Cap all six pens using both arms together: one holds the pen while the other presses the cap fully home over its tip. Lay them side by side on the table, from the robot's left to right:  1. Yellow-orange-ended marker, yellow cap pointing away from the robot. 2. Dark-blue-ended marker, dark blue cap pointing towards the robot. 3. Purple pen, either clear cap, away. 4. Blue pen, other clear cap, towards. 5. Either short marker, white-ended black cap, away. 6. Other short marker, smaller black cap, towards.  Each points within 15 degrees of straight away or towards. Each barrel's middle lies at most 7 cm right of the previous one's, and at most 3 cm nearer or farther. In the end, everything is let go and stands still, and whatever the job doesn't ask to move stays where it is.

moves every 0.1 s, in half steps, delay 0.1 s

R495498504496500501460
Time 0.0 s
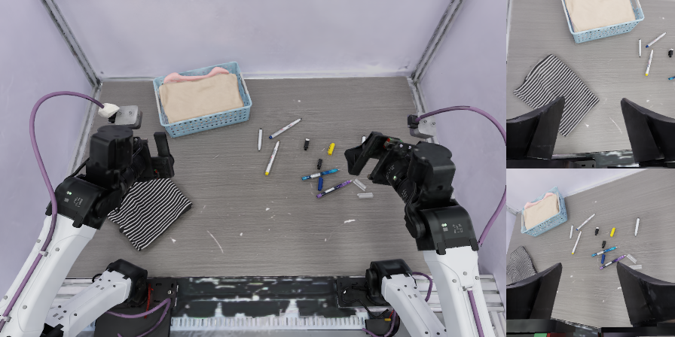C560 R560667355481537591593536505087 L439672354506556583600490500087

R492498509491498502460
R483494520483498504460
R475486532475498505486
R459484545467498507491
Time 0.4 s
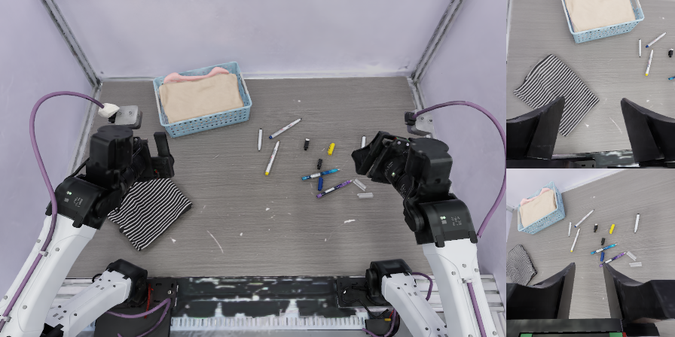C560 R560668357481543588593536503041 L439672354506556583600490500087

R449490551458498509500
R443504556452500509500
R440514556450502506500
R456514535463502505500
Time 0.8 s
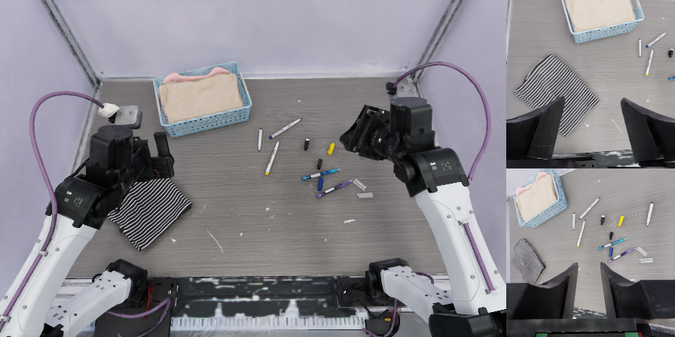C560 R552668367477560576592539497037 L439672354506556583600490500087

R455520527464502501500
R454518526466504500500
R451514531469502500500
R445534534465504498500
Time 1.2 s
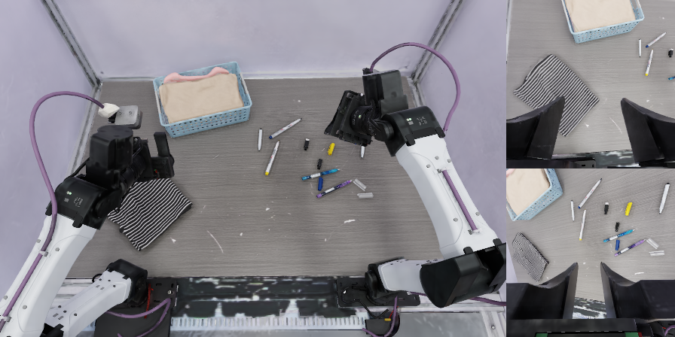C560 R544672374476574563592538490037 L439672354506556583600490500087

R448548525462506495500
R447542524465506496500
R444548524465504493500
R447556518465506493500
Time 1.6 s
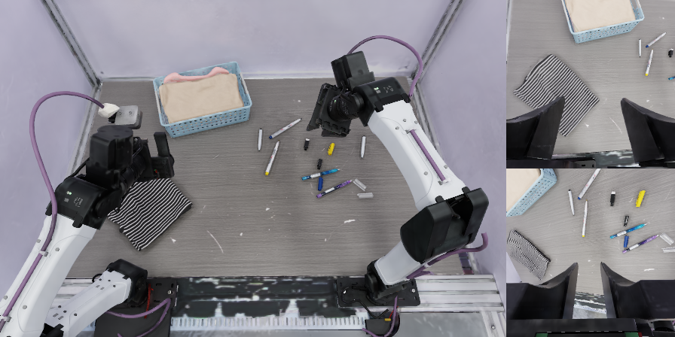C560 R535680380477585548592534483037 L439672354506556583600490500087

R446560517465506490500
R461542507475506492500
R463546503475504489500
R465548498475506489500
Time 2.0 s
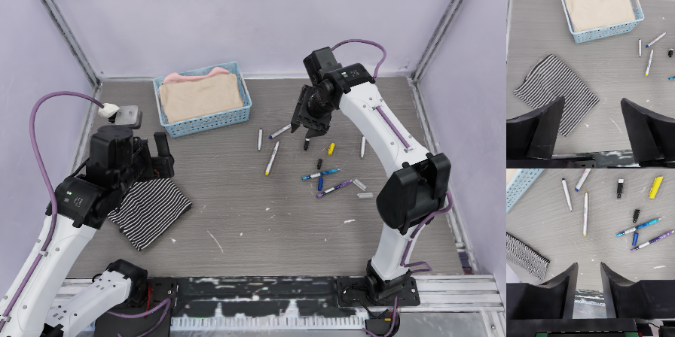C560 R527690384481592534593528478037 L439672354506556583600490500087

R454558505474504488500
R463552500475504489500
R467560492476504487500
R468558487476506487500
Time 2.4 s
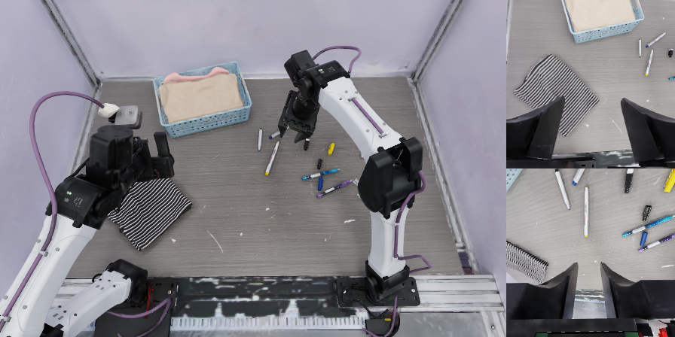C560 R521699386485596524594521474037 L439672354506556583600490500087

R463562490477506485500
R470552489480504488500
R473562484477504485500
R478562480479504484500
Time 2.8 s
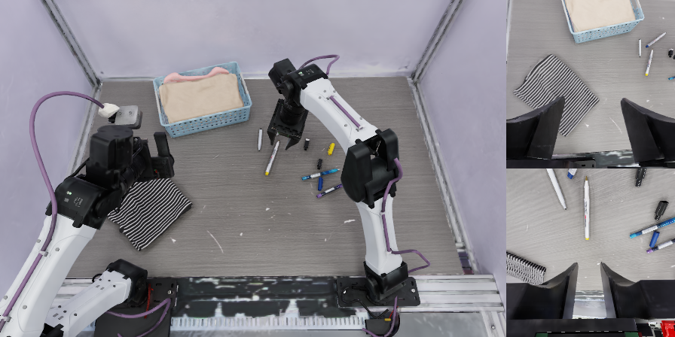C560 R515709387490598514595514471037 L439672354506556583600490500087

R473560484480504486500
R479554478483502486500
R486546478484502487500
R493536480488502489500
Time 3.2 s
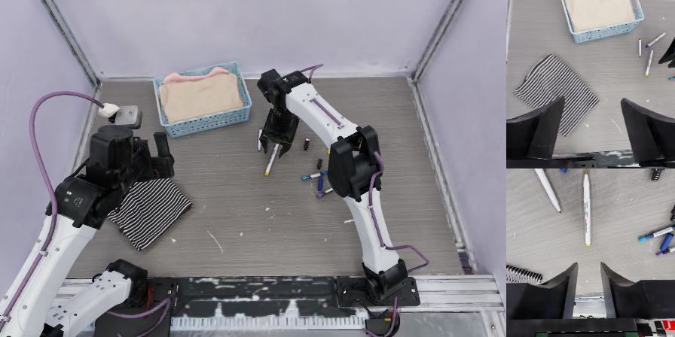C560 R511719386494600506595507470037 L439672354506556583600490500087

R494528484491504489500
R494528484491502489500
R493526485492502491500
R494518487494500492500
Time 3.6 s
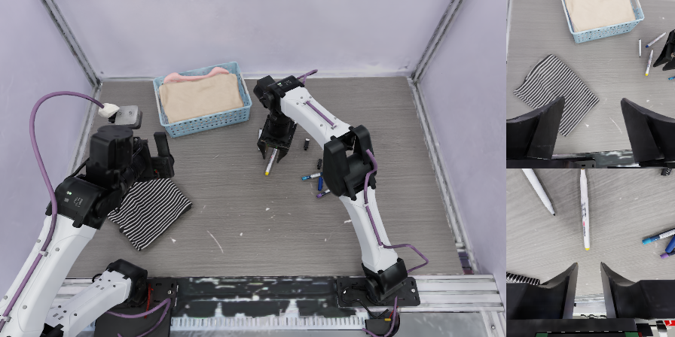C560 R510724385497600502595504469037 L439672354506556583600490500087

R497514487496502493500
R498514488496502493500
R499516490498502494500
R498522488498500494500
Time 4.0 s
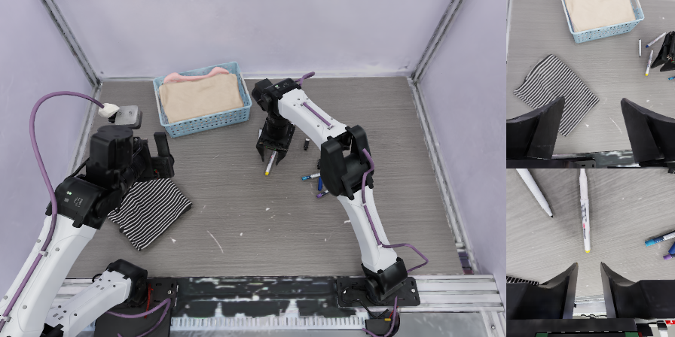C560 R510726384498600501595502469037 L439672354506556583600490500087

R501522489496500493500
R501520486496500493500
R501514486496500493500
R501514486495500494500
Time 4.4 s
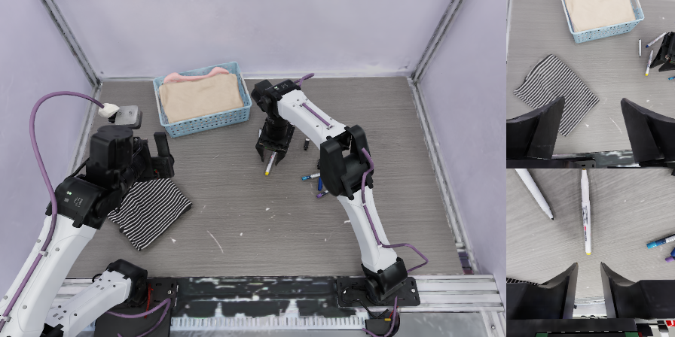C560 R510727385497600501595503469037 L439672354506556583600490500087

R503512485495500494500
R503512485495500494500
R503512485495500494500
R504510486495500494500
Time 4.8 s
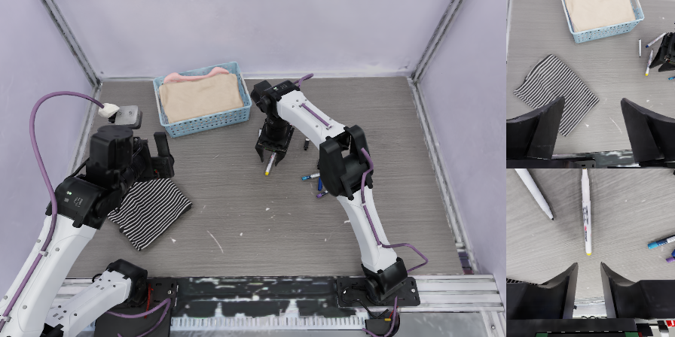C560 R509728384498600501595502469037 L439672354506556583600490500087

R505506490496500495500
R508502494
R507498496
R505498496
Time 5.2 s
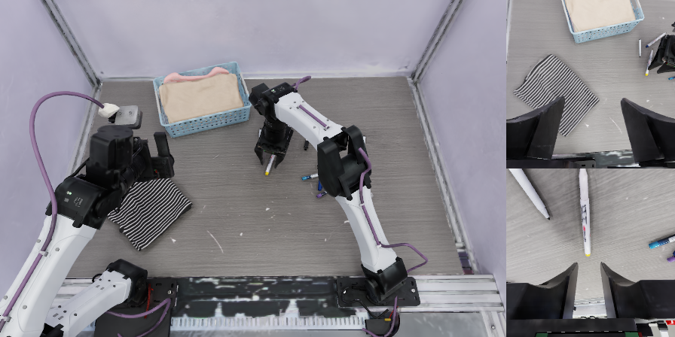C560 R509729383500600500595500469037 L439672354506556583600490500087

R503496497
R501496502
R501496502
hold
